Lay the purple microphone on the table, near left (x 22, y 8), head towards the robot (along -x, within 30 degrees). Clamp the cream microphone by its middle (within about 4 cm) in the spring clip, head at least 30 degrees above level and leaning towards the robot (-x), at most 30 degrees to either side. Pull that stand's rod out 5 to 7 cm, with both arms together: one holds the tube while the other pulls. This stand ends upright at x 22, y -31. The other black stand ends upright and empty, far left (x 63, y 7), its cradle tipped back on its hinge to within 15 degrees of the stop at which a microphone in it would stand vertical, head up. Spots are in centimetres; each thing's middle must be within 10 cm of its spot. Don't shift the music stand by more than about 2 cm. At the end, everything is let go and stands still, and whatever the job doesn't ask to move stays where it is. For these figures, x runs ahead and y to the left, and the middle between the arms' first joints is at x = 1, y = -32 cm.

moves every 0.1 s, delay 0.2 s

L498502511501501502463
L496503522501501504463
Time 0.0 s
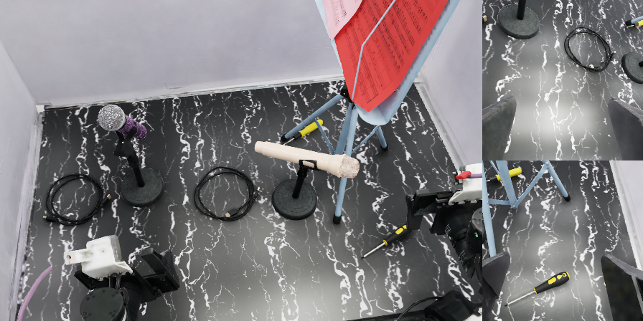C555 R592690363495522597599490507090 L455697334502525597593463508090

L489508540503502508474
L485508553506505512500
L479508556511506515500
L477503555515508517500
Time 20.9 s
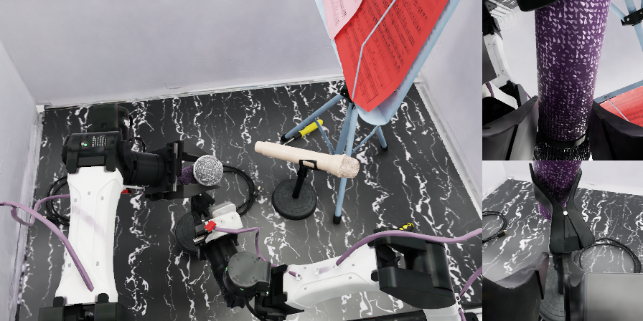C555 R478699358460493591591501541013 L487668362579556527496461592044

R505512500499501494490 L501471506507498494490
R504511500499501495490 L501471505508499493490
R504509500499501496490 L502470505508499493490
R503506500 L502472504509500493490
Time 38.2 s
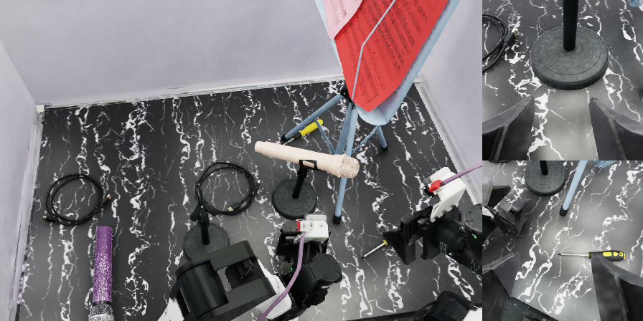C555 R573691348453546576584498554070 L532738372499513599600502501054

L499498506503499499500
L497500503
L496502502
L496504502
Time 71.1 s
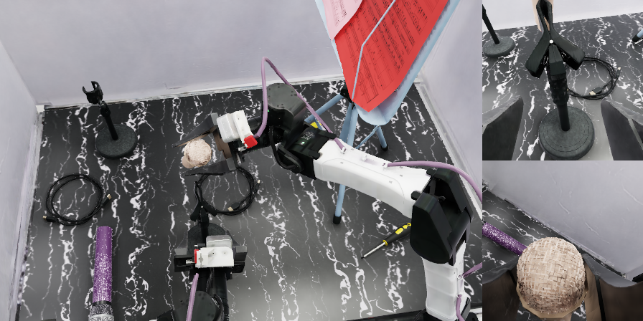C555 R471669368407499462469447579048 L482704350493495600600506508076

L499491502502499496500
L499494502502499497500
L500494502
L500494502
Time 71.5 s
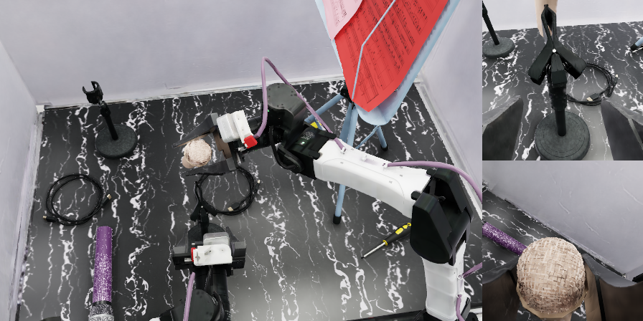C555 R471669368407499462469447579048 L482702350491494599600502509076

L500495502
L500496501
hold
hold
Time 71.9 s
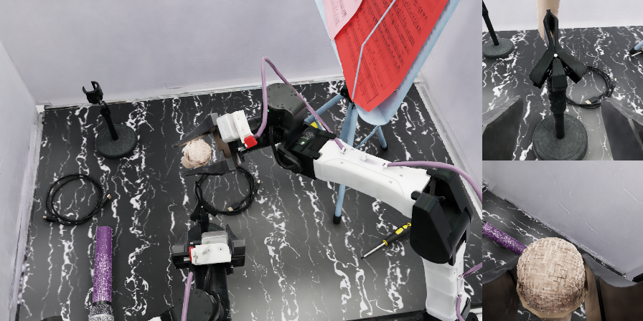C555 R471669368407499462469447579048 L482701351490492599600499510077

hold
hold
hold
L498500510500496501500
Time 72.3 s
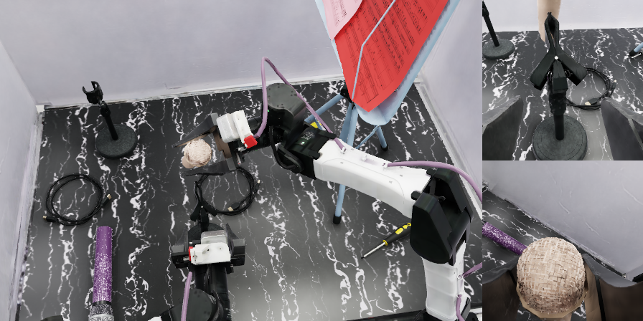C555 R471669368407499462469447579048 L482700351490492599599499510077

L494499521500491501500
L492498529500487500500
L494497530500487499500
L496496525501493498500
L497492521503497496500
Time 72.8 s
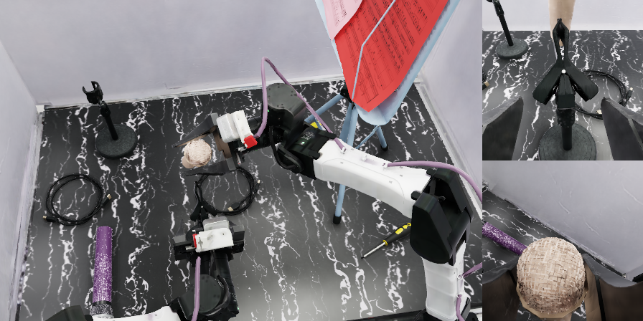C555 R471669368407499462469447579048 L479701357478493597598503522077

L499495512503501497495
L503498507502503498495
L505500503501504498500
L504500502501503498500
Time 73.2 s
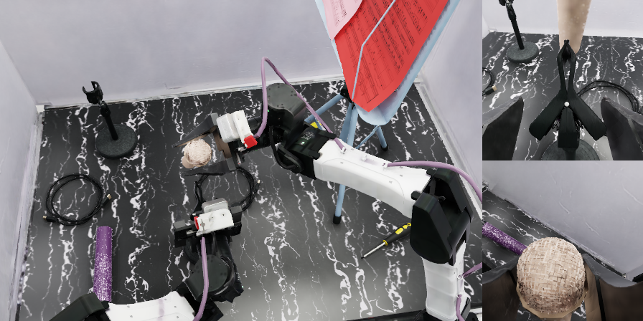C555 R471669368407499462469447579048 L477700363471493595596502529074

L503500501501502498500
L503500501
L503500501500502498491
L502500500500501499491
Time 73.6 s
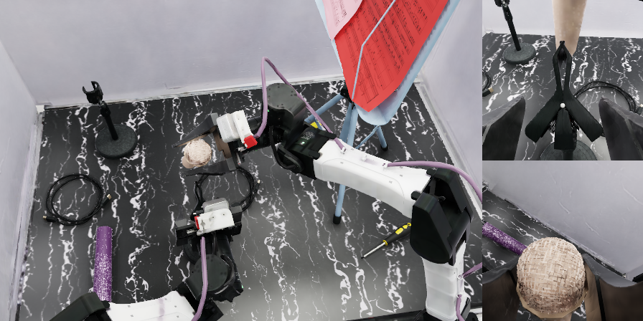C555 R471669368407499462469447579048 L478699364473492596596502528073

L501500500500501499494
hold
hold
hold
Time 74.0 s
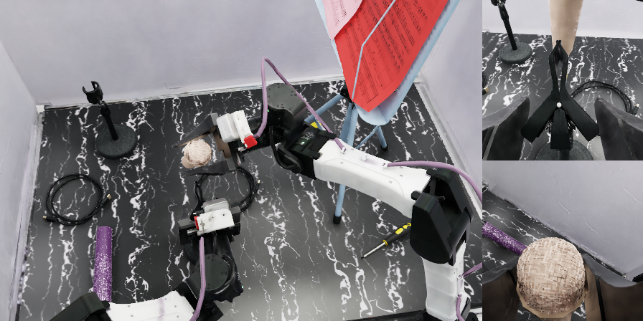C555 R471669368407499462469447579048 L479700364474492596597500526064

L499500500500500501493
L499500500500499501493
L499501500500499501495
hold
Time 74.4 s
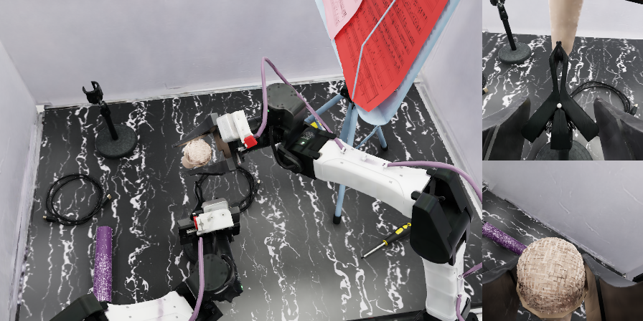C555 R471669368407499462469447579048 L478699364474492596597500526060

hold
hold
L500501499500500500494
L500501499500500500493
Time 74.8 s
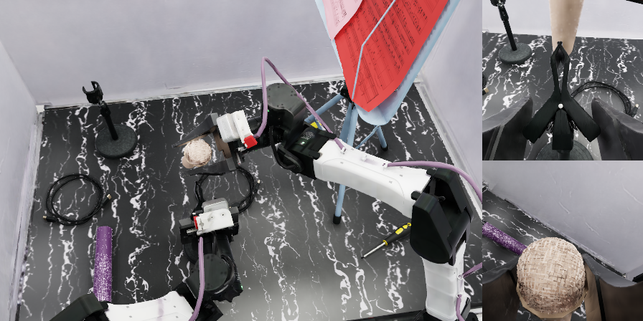C555 R471669368407499462469447579048 L478699364474492596597500526058

L501502497500500500488
L501502496500500500489
L501503495500500500483
L500503494500500500486
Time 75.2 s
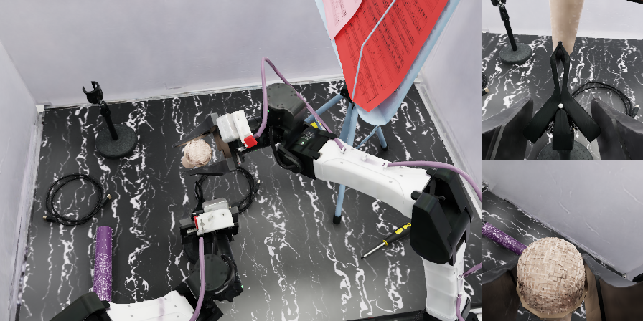C555 R471669368407499462469447579048 L478700364474492596596500527056

L500503494500500499483
L499502494500500499488
L499502494500500499484
L499502495501500499488
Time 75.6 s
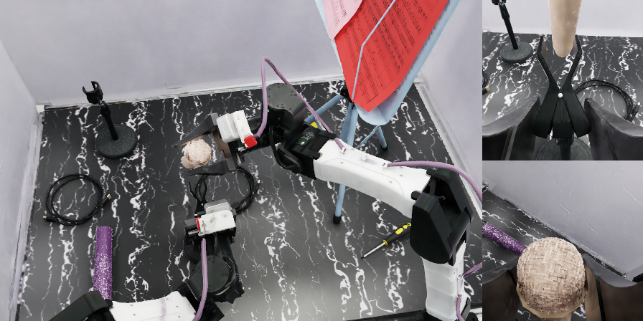C555 R471669368407499462469447579048 L479700364473493596596501527042

L499501495501500499482
L499501496501500499487
L499501496500500499488
L499501496500500499488
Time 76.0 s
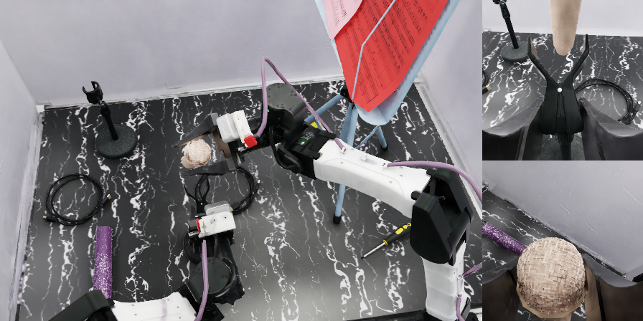C555 R471669368407499462469447579048 L479701363473492596596501527032

L499500497500500499488
L499500497
L499500498
hold
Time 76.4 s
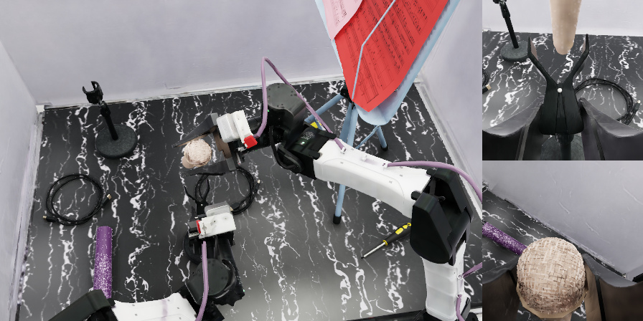C555 R471669368407499462469447579048 L479701363473492596596501527032

hold
hold
hold
hold
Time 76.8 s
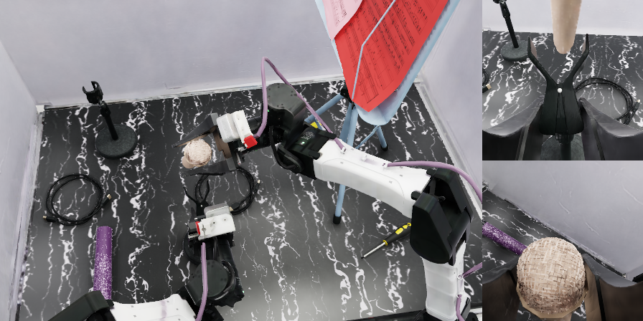C555 R471669368407499462469447579048 L479701362473493596596501527032

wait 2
R501503488496499497490
R501505477492497494490
R504509472493497495490
R507512467494498495490
R511512467496499497490
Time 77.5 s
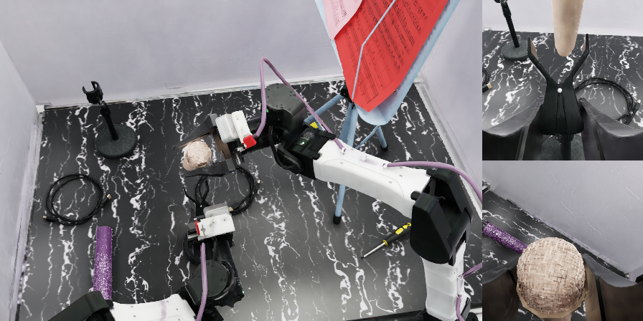C555 R470670367408500462467449579048 L478701362473493596596501527032

R512504470
R510494479501501503490 L500500500500500500505
R507488488502502504490
R505486493502501504490
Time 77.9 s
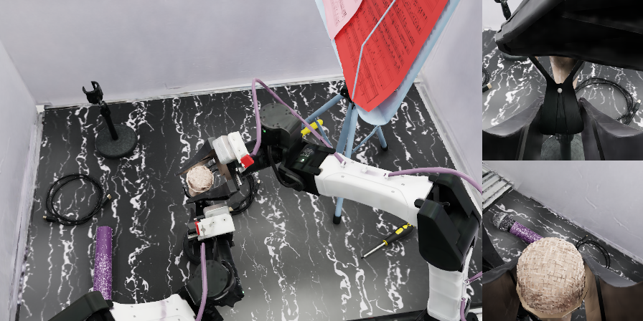C555 R472678359409504459461457581048 L478701362473493596596501527032

R504488495501502504490
R504489495501501503490
R504489495501501503490 L500500500500500500509
R504489495501501503490
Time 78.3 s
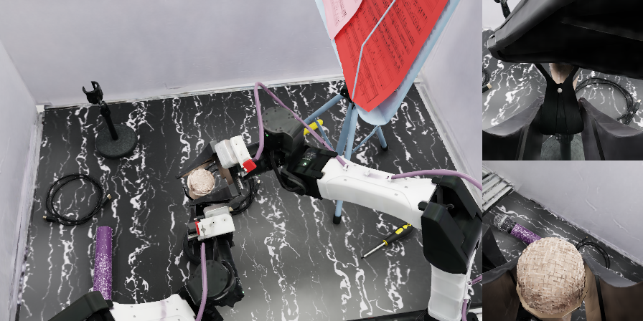C555 R472678357409503459462456581048 L478701362473493596596501527032

R503491495
R501495497
hold
R499504502 L500500500500500500514
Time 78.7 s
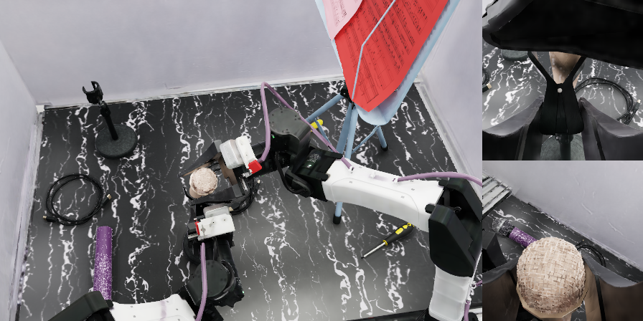C555 R474674356408501460464453581048 L479701362473493596596501527033

R499505502
R499505502 L500500500500500500496
R499505502 L500501501500500501488
R499505502 L500502501500500501491
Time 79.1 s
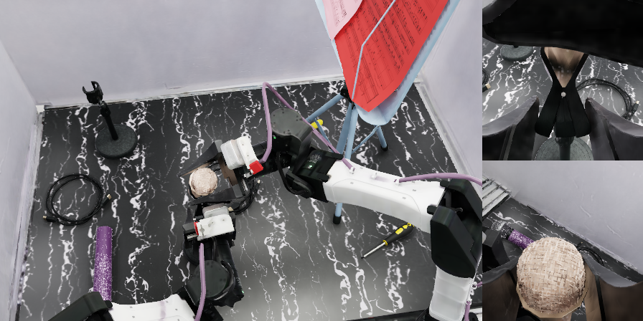C555 R474673355408500460465453581048 L478700362473492596596499527044

R499505502 L501501501500500501495
R499505502 L501501501500500501495
R500505502 L501501500500501501495
R500505502 L500501500500500501508
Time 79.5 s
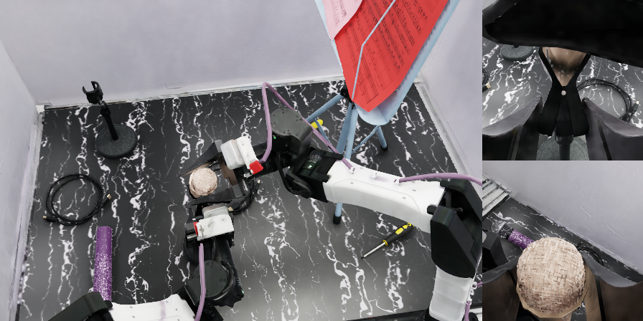C555 R474673356408500460465453581048 L478700362473492596596499527039

R499505502
R499505501
R499504501
R499504501
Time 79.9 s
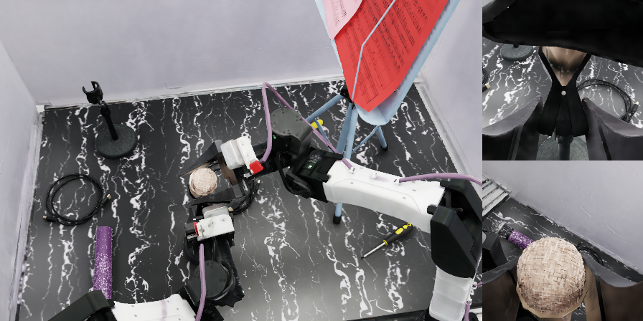C555 R474673356408500460465453581048 L479700362473492596596499527038

R500504501 L500501500499501501514
R499504501
R499504501 L500501500499500501496
R499503500 L501501500499501501488
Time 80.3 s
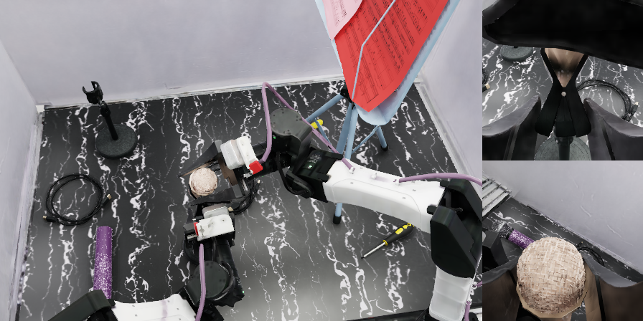C555 R474674356408500460465453581048 L479700362473492596596499527047

R499503500 L501501500499501501491
R500503500
hold
hold
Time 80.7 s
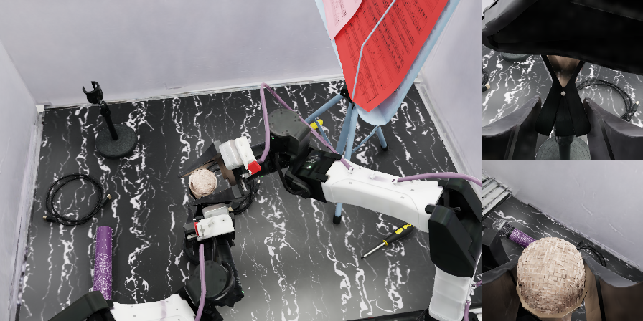C555 R473675356408501460464454581048 L479700362473492596596499527042

hold
R501498499
hold
hold
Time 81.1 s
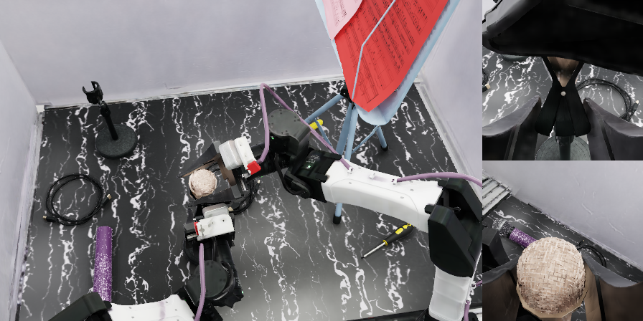C555 R473675356408501460464454581048 L479700362474492596596500527042

hold
L500501500500500500514
L500501500500500500514
L500500500500500500511
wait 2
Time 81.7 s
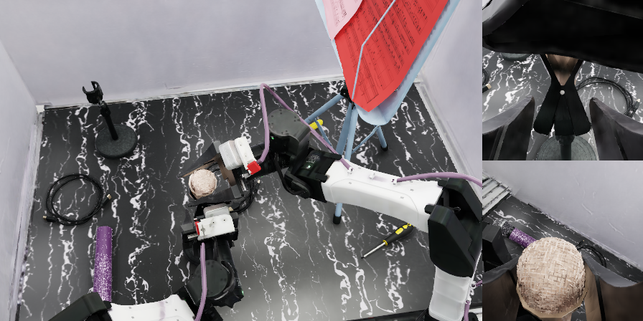C555 R473675356408501460464454581048 L479701362474493596596501526054

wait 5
L506501483501505499505
L511503465501510499505
R500499500500500500517 L511521466498510498491
R500499500500500500517 L504535476495505497489
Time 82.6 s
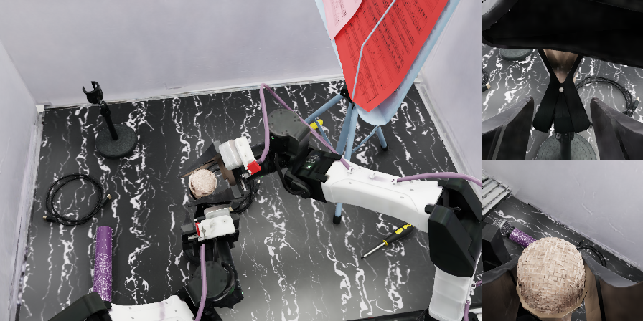C555 R473675356408501460464454581048 L480702360477493597597502523057

R500499500500500500516 L498553494492499497491
L499567501489498497500
L500573504488498497500
L500573505489498494500
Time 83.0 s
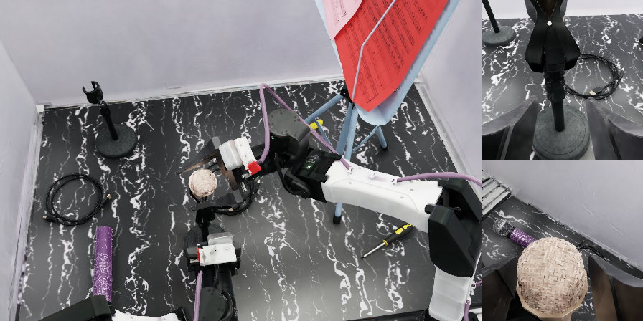C555 R473675356408501460464454581063 L483712353486497599599502514048

R518505509500503500500 L499550504493498494500
R536511518500505500500 L499526502497499492500
R550516524499508499500 L501500502502498489500
R553510528499509501500 L500493502503498491500
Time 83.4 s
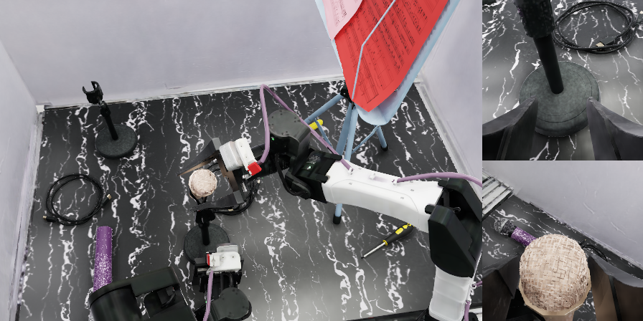C555 R475677356408502461464456582063 L483735353487511599599509512048

R545509519494507501475 L498494502502497494500
R537513509488505500475 L497495502502497496500
R532520503481504498482 L497496501502497497500
R531523502477504496500 L497498501
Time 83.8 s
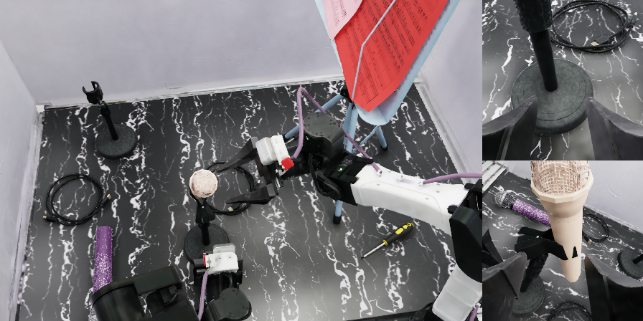C555 R491685364404505471471462588048 L484735353488511599599502512048

R531522502476504496500 L497499500
R532519503477504497500 L497500500
R538520505482503498500 L497501500
R545522508486502499500 L498502500
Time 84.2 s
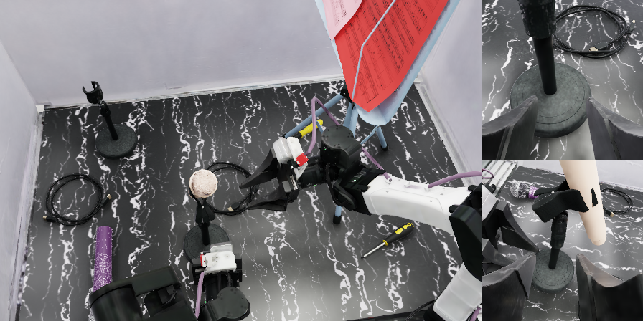C555 R502696365403505476475487596039 L484733354487509599599499513048

R553524511493500501500
R558525513498499503500
R540514507502497503500
R520505501503495503500
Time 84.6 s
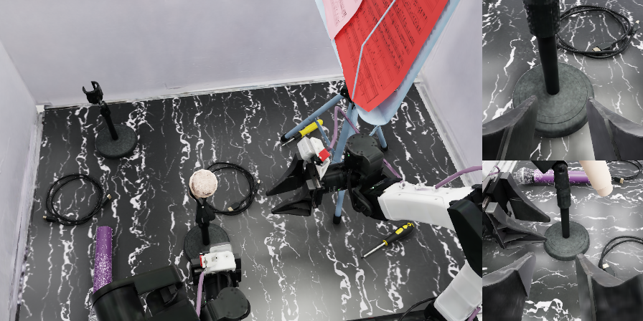C555 R517706369402505481481504598039 L483734354486509598599499515048

R504500497503495502500
R499501495502495502500
R498502497500497501500
R498503498
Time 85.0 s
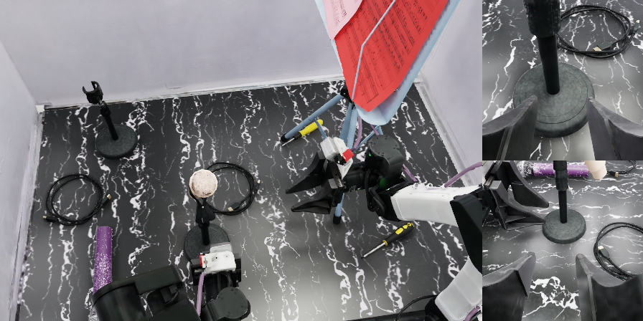C555 R525708371402503481481502598039 L483734354485509598599499515048

R498505499
R499505499
R499503499
hold
